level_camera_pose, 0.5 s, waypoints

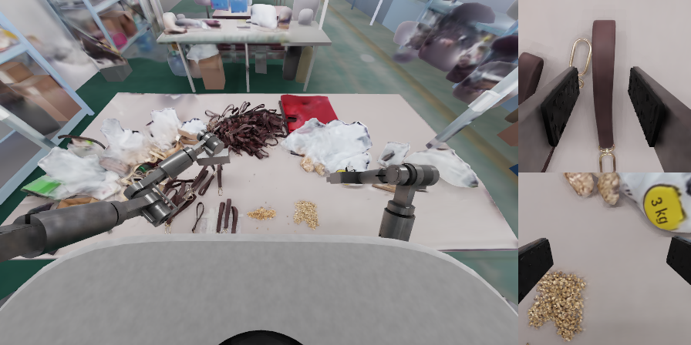R 381 644 415, -1 86 50, 100 1 0, 94. L -232 785 583, -3 98 20, 99 0 12, 39. Base. Head 0 55. Camera 846, 1 82 58, 100 -1 0
R595661354499586550600501500094 L442696396497598520599500512039 B500500500 E500500

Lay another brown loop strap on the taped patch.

L443702395498598520599500512038
